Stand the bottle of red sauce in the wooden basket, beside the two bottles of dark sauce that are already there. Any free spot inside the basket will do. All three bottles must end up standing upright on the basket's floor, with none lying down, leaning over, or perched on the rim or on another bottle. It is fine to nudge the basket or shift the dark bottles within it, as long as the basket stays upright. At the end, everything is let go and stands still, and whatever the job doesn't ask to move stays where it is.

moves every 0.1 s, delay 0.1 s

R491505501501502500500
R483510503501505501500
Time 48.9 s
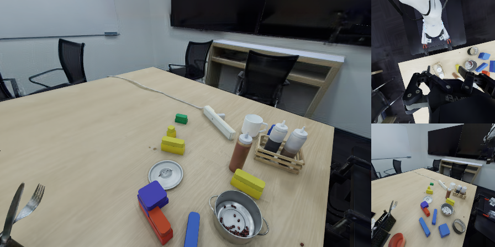C535 R614507336519597483419505442087e688432265

R465521506503510502500
R451531507504514502500
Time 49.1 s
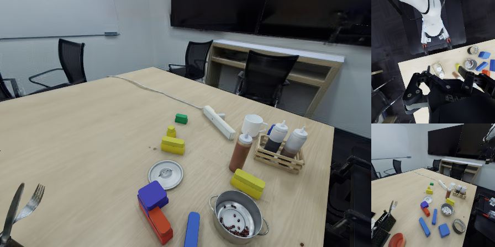C535 R611508337517597484417505444087e686431266

R438543508505518502500
R429551509505521502500
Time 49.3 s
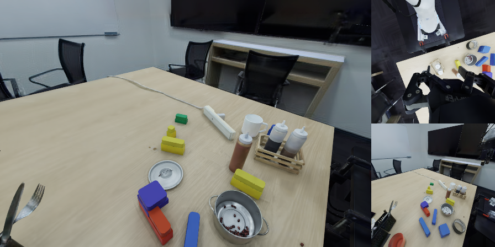C535 R602513338514598486413506451087e682430269

R426557511505524502500
R426560512505525503500
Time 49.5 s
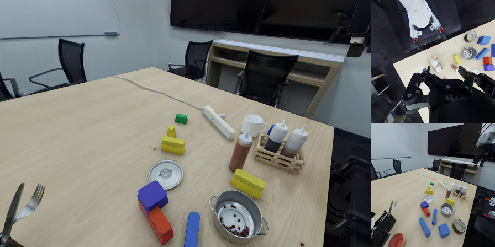C535 R591522340511599488408506461087e676428274

R428562512505525503500
R429563512505525503500
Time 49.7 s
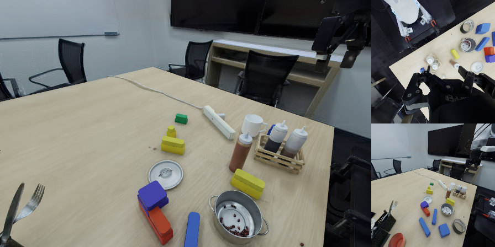C535 R581531341508599491404505472087e668427280

R431566512505525503500
R433568513505525503500
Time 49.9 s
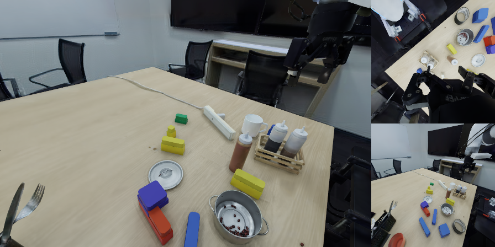C535 R571541342505600493401504485087e660427286

R443565514505522502500
R451562514505520502500
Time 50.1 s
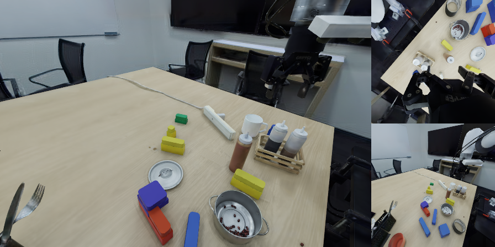C535 R562551343502600495400502496087e652429293

R461551512504517502500
R468542510503514501500
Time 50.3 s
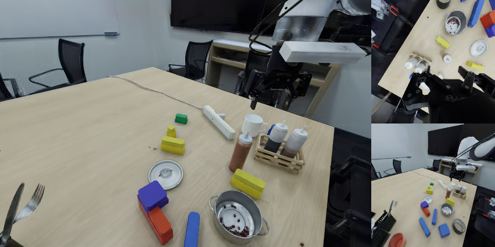C535 R557560345501600497400501505087e646431299

R476529507502510501500
R482519505502507501500
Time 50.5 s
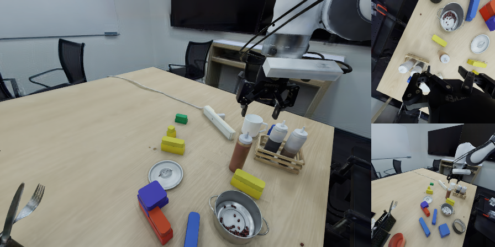C535 R554566346500600498401500511087e641433303

R488510504502504500500
R492503503502503500500
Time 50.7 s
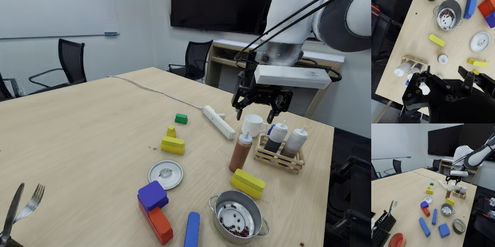C535 R552568346500600498401500513087e639434305

R494500503
R496499503
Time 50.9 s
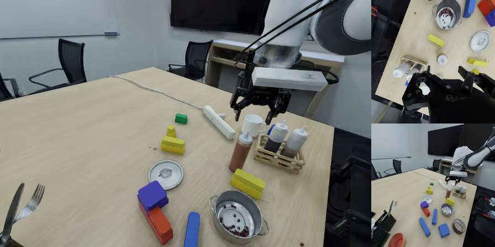C535 R551569346500600498401500514087e639434305

R497499503
R497500502
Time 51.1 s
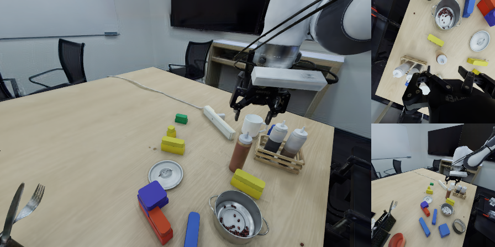C535 R551568346499600499401500514087e639434305

R497500502
R498500501
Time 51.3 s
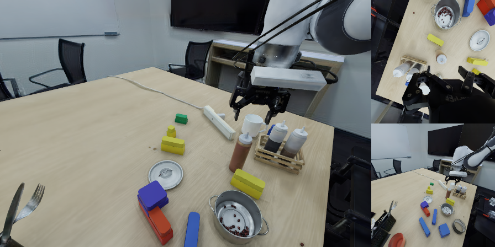C535 R551568346499600499401500515087e639434305

hold
hold
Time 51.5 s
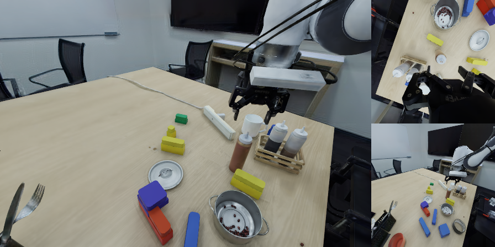C535 R551568346499600500401500515087e639434305

hold
hold
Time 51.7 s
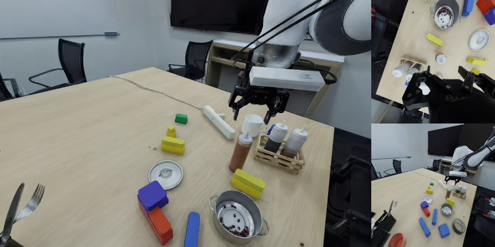C535 R551568347500600500401500515087e638435305

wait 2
R500509499
R500518497
R500531496
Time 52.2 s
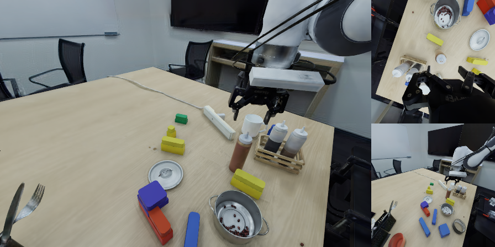C535 R550570347500600500401500515087e638435306

R501542494
R502545494
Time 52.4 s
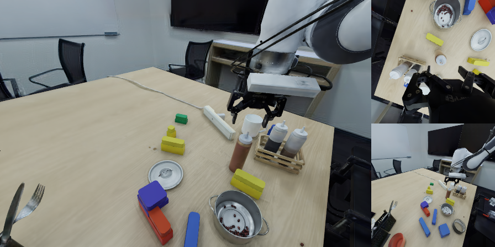C535 R550575346500600500401500515087e635437308

R503545494
R503536496
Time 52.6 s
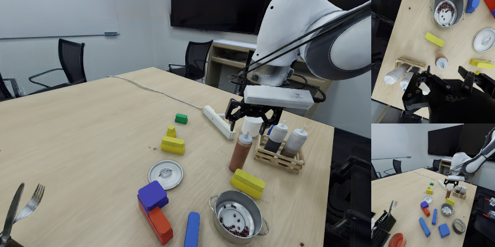C535 R550582345500600500401500515087e632439311

R503528497
R502517498
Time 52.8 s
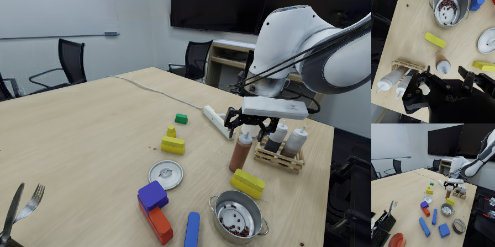C535 R550587345500600499401500515087e629441313

R501511499
R501505500
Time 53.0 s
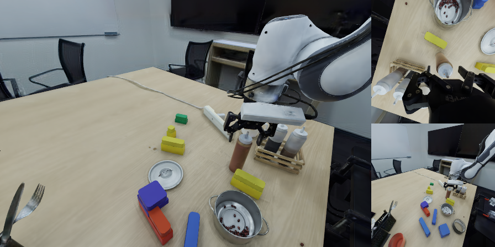C535 R550589345500600499401500515087e628442313

R501503500
hold
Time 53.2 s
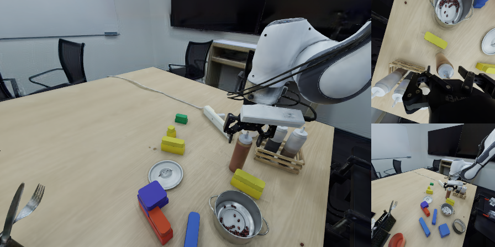C535 R551590345500600499401500515087e627443314

hold
R500500500500500500460
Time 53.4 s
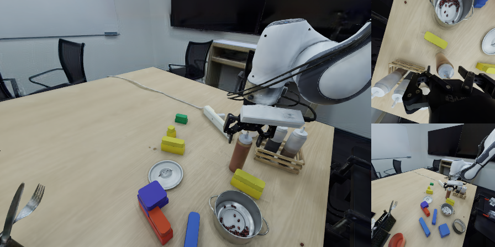C535 R551590345500600500401500515087e627443314

R500500500500500500460
R500500500500500500460
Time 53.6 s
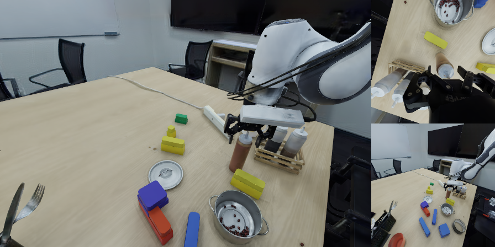C535 R551590345500600500401500515074e627443314

R500500500500500500460
R500500500500500500460
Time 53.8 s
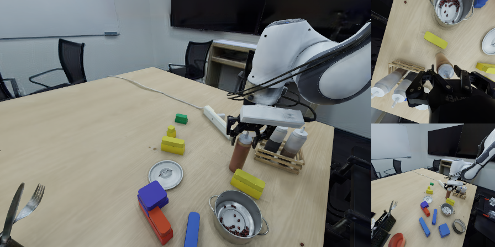C535 R551590345500600500401500515056e627443314

R500500500500500500460
R500500500500500500460
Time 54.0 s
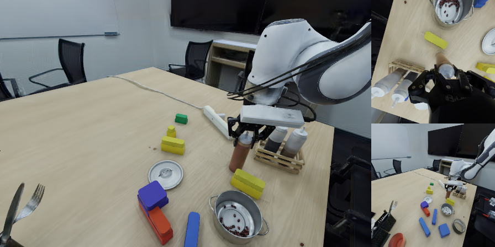C535 R551590345500600500401500515049e627443314

R500500500500500500460
R500500499500500500460
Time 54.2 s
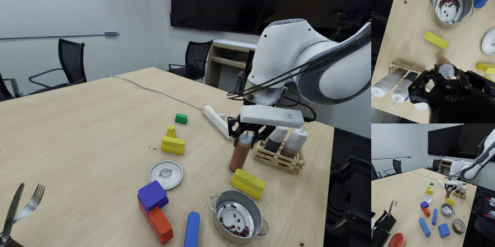C535 R551590345500600500401500515049e627443314

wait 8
R500491500
R501482500
R501462500
R501442500500502500490
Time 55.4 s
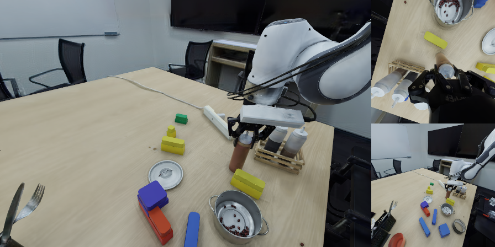C535 R550589345500600500401500515049e628442313

R505420500500505500490
R510405500499508500490
